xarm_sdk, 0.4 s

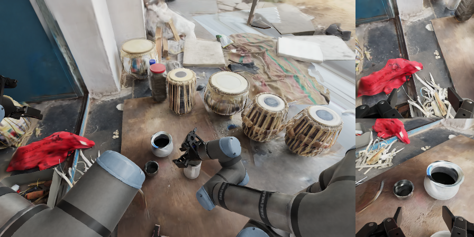R 373 -51 177, 31 64 -71, 90 -44 0, 72. L 381 528 420, 49 -2 -87, -2 -100 2, 87. Camera -106 -54 938, 69 1 -72, 2 -100 1
right.set_servo_cartesian([373.4, -50.9, 177.4, -179.7, -45.1, 63.8])
right.set_gripper_position(694)
left.set_servo_cartesian([381.3, 528.5, 420.0, 178.7, -29.1, -0.3])
left.set_gripper_position(844)

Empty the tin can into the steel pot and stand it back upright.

right.set_servo_cartesian([383.6, -85.6, 187.7, -179.7, -45.1, 65.3])
right.set_gripper_position(522)
